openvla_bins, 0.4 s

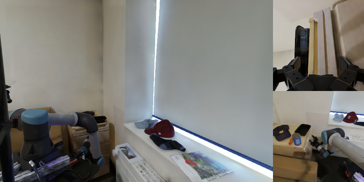R -458 435 1464, 9 -41 91, -22 88 42, 85. Camera 554, 2 -99 -12

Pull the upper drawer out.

127 127 129 128 128 128 255
